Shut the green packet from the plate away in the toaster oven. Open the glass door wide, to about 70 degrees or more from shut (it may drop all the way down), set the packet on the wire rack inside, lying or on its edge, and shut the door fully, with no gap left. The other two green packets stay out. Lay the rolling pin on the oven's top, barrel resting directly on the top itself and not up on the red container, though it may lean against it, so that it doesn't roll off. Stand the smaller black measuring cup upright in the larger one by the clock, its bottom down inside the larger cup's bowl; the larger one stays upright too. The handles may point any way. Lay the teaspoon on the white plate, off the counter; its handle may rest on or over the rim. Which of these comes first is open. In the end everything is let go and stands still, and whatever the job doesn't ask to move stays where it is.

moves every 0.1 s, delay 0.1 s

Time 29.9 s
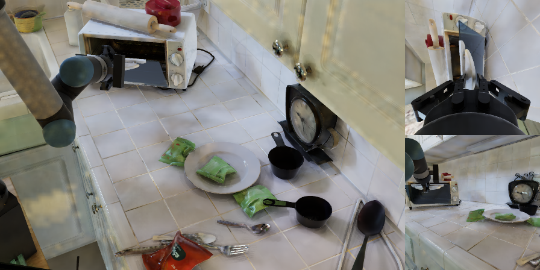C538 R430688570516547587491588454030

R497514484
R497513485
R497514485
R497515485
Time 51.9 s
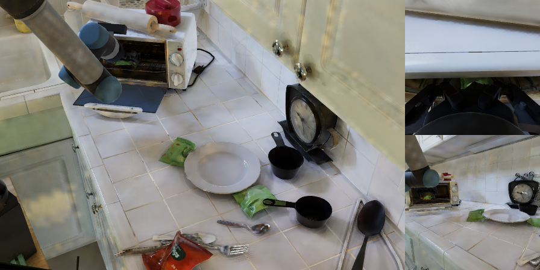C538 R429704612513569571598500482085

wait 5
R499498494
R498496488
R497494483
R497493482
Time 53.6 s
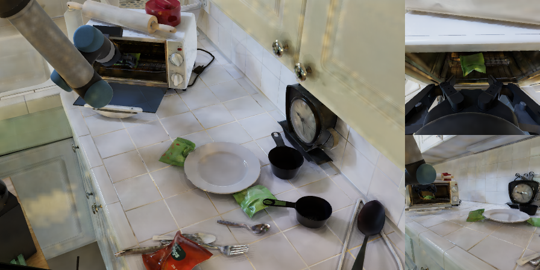C538 R427701601513569571598500482085

R498489481501500500460
R499486480501500500460
R500485479
R500484479500500499460
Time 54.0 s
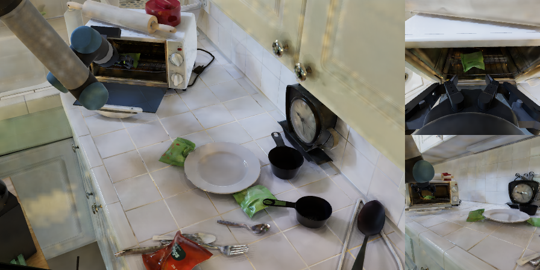C538 R427699596513568572598501482056

R500484479500500499466
R500486482500500499477
R500490487500500500477
R500493492500500500488
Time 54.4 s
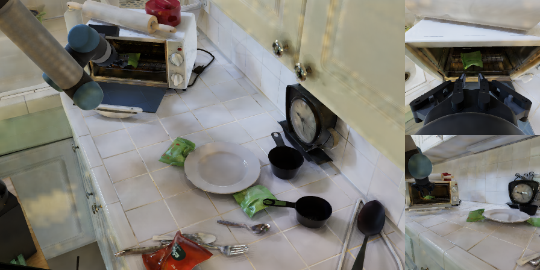C538 R427696592513569572598500482024

R500496495
R500497497
R500498498
R500498499
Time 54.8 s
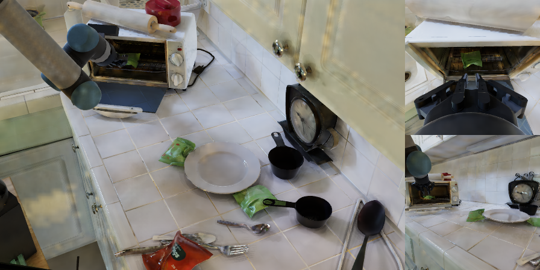C538 R427695591513569572598500482022

R501498499
hold
hold
hold
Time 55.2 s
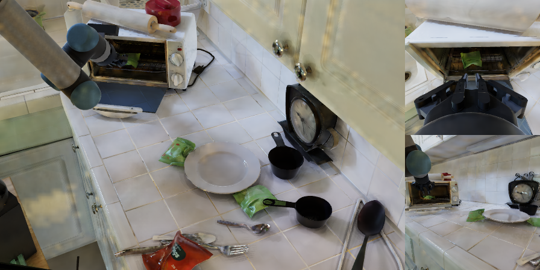C538 R427695591513569572598500482022

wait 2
R501502498501501502500
R507505492501505507500
R515510483503511514500
R524516472504519523500
R532521461506527532500
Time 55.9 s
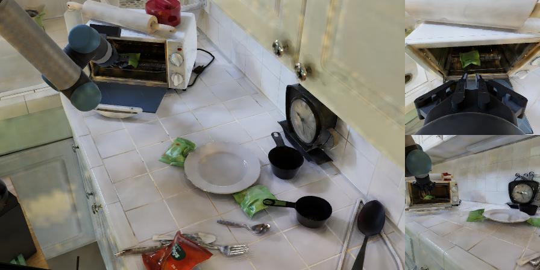C538 R429695588513568572597507476022

R539524450509533540500
R543526442511539546500
R545525436513542550500
R544523432515545553500
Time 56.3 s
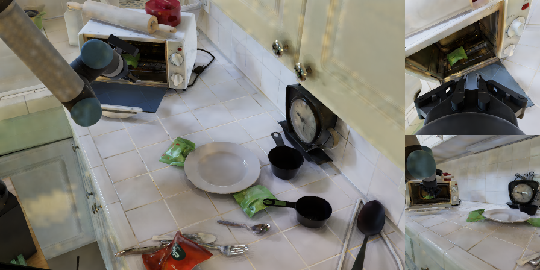C538 R439701576511566574579540453022

R542520431517545554500
R539516432518544552500
R534512436518541549500
R529509443518536543500
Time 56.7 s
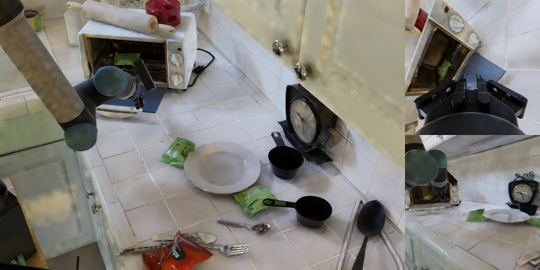C538 R449705559512560579532573440022

R523506453515530536500
R517505465512522527500
R511503477508514518500
R506503487505508511500
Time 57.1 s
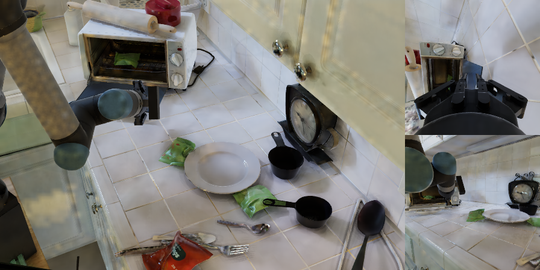C538 R454706549514555583499584445022

R503502493502504506500
R501502497501502503500
R500502499
R499502500
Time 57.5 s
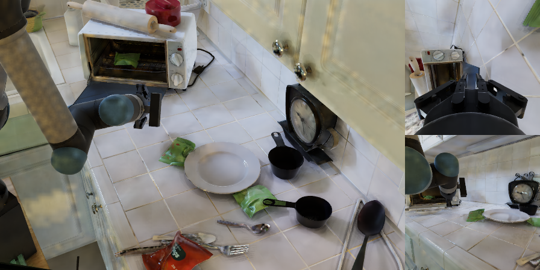C538 R455706547515553583491585448022

hold
hold
hold
hold
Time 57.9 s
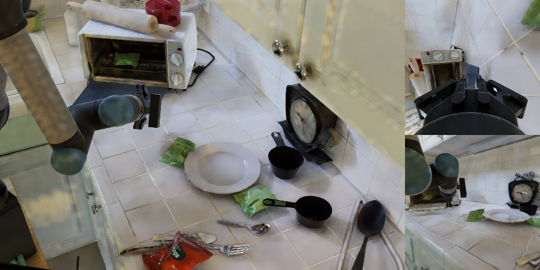C538 R455707547515553583490585448022

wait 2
R500506500
R500512501
R500517501
R500521502
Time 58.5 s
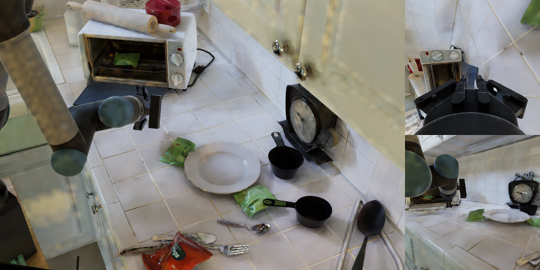C538 R455708547515553583490585448022

R500518502
R500514502
R501509502
R501507505
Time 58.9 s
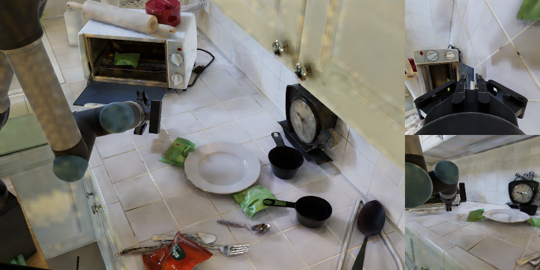C538 R455712547515553583490585448022

R502506507
R503507510
R503508513
R503507513
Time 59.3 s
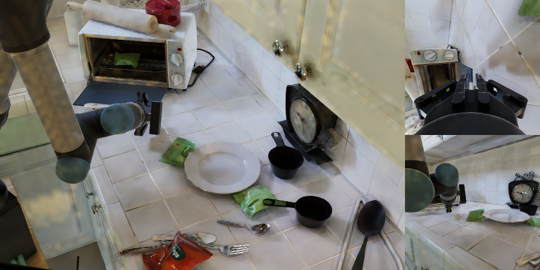C538 R455714549515553583490585448022

R503507511
R502503508
R502499505
R502492504498500500500
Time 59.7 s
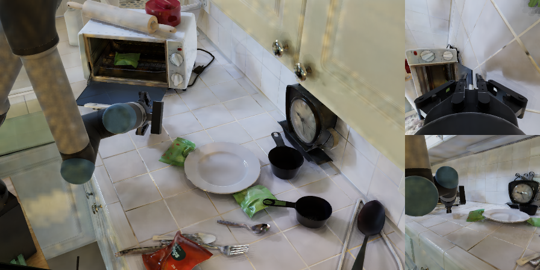C538 R456715551515553583490585448022

R502486503
R502481504497500500500
R502477504496500500500
R502476505496500500500
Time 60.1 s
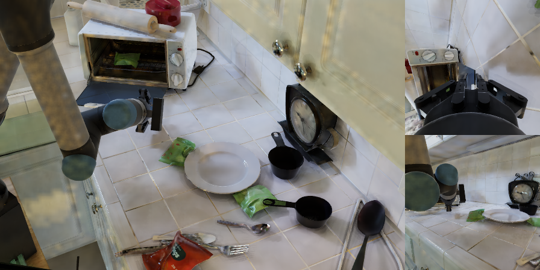C538 R456713552515555582490584446022

R502475506496500500500
R502474507496500500500
R502474507496500501500
R502474508496500501500
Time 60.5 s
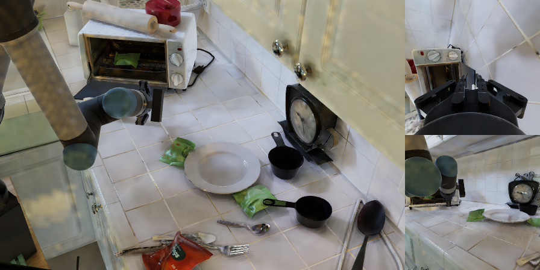C538 R456707553515557581489582444022

R502475509496500501500
R502475510496500500500
R502475511496500500500
R503475511495500500500
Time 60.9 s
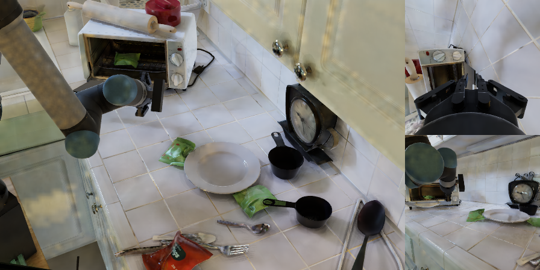C538 R456702555514560579488580441022

R503476512495500500500
R503476513496500500500
R503477513496500500500
R503477514496500500500
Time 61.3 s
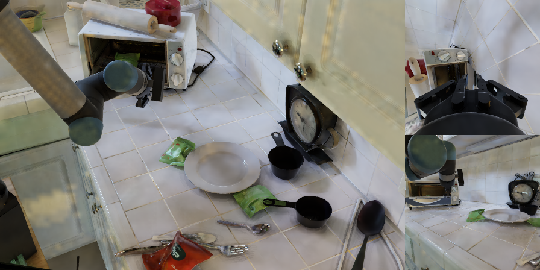C538 R457697558514563576488577438022

R503478515496500500500
R503478516496500500500
R503478516496500500500
R504479516496500500500
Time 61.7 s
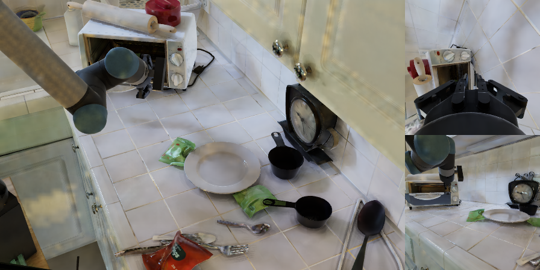C538 R458692562514566574487575435022

R504479517496500500500
R504480518496500501500
R504481519496500501500
R504481519496500501500
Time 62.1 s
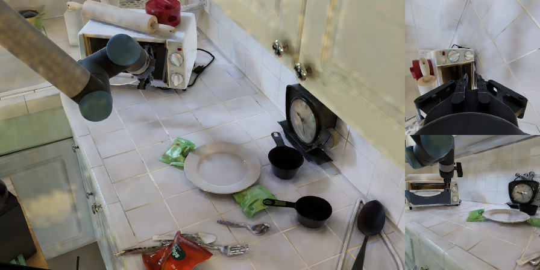C538 R458688565513568572487573433022

R504482520496500500500
R504483520496500500500
R504483521496500500500
R504484521496499500500
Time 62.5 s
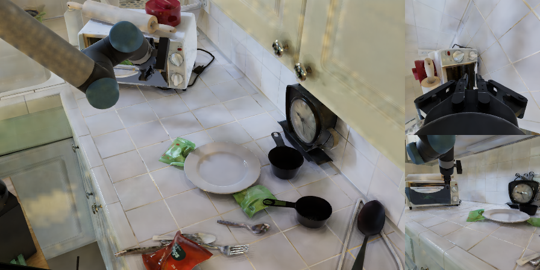C538 R459684570513571569486571430022

R504484521496499500500
R504486522496500500500
R504487522496500500500
R504488523495500501500
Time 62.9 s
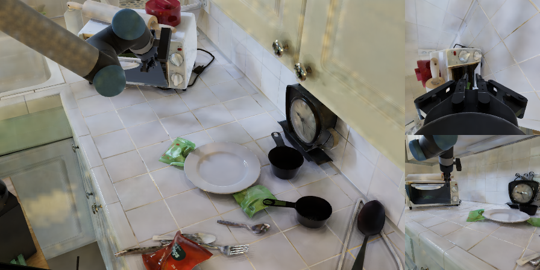C538 R460681575512573567486568428022

R504490523495500501500
R504491523495500501500
R504492522496500501500
R503493521496500501500
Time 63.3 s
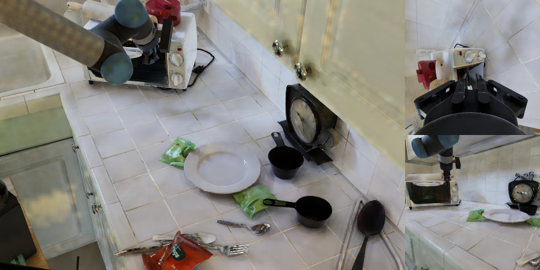C538 R461679581512576564486565426022

R503494519497500501500
R503495518497500500500
R503496516
R502495513497500500500
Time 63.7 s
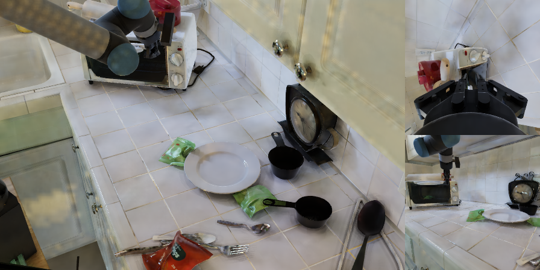C538 R462678585511577562486563424022

R502493510
R501492507
R501491504
R500488499
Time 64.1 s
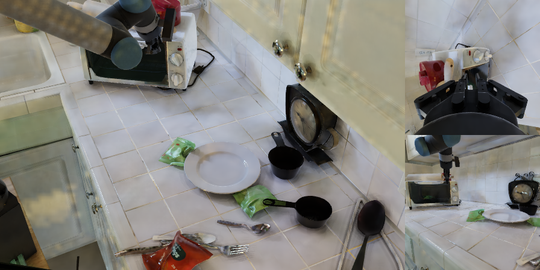C538 R463676587511578561485562423022

R499484495
R498481491
R498481491
R499485492
